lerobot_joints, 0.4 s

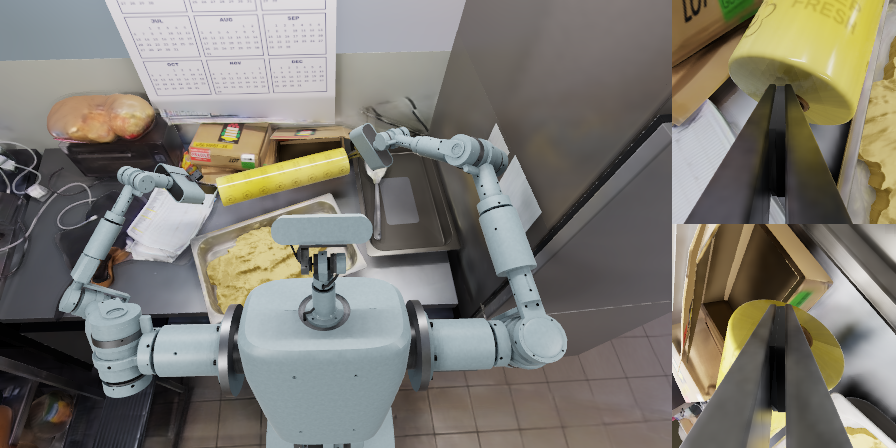R joints 31 97 -54 -47 -26 -22 -111, 774 -95 172, 45 45 -77, -53 -56 -63, 0. L joints 19 52 -55 -88 -69 74 22, 618 385 183, 41 -48 -77, -77 -64 -1, 0. Camera -198 -9 1271, 52 -2 -85, -2 -100 1
{"right_j1.pos": 31.3, "right_j2.pos": 97.2, "right_j3.pos": -54.3, "right_j4.pos": -47.3, "right_j5.pos": -25.8, "right_j6.pos": -21.6, "right_j7.pos": -111.4, "right_grip.pos": 0, "left_j1.pos": 18.9, "left_j2.pos": 52.1, "left_j3.pos": -54.5, "left_j4.pos": -88.1, "left_j5.pos": -69.2, "left_j6.pos": 73.8, "left_j7.pos": 21.8, "left_grip.pos": 0}

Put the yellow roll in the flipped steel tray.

{"right_j1.pos": 33.2, "right_j2.pos": 97.0, "right_j3.pos": -57.2, "right_j4.pos": -50.3, "right_j5.pos": -24.7, "right_j6.pos": -19.9, "right_j7.pos": -107.5, "right_grip.pos": 0, "left_j1.pos": 19.4, "left_j2.pos": 53.1, "left_j3.pos": -53.9, "left_j4.pos": -90.4, "left_j5.pos": -68.3, "left_j6.pos": 73.5, "left_j7.pos": 20.0, "left_grip.pos": 0}
